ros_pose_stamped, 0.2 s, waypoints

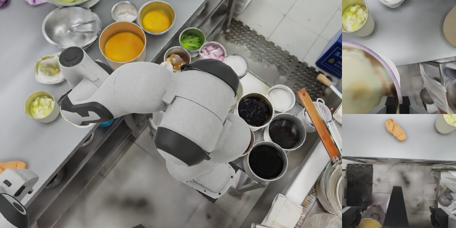R -326 -233 357, 0 1 -100, -4 100 1, 78. L -429 152 251, 0 -7 -100, 16 98 -7, 3. Camera 31 27 1306, -18 23 -96, 78 62 0
right_pose: {position: {x: -0.3259, y: -0.2328, z: 0.3569}, orientation: {x: -0.021, y: 1.000, z: 0.006, w: 0.002}}
right_gripper: {position: 0.0780}
left_pose: {position: {x: -0.4288, y: 0.1517, z: 0.2510}, orientation: {x: 0.082, y: 0.996, z: -0.033, w: 0.001}}
left_gripper: {position: 0.0030}

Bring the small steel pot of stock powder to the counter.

left_pose: {position: {x: -0.4795, y: 0.0550, z: 0.2410}, orientation: {x: 0.086, y: 0.995, z: -0.041, w: -0.003}}
left_gripper: {position: 0.0000}
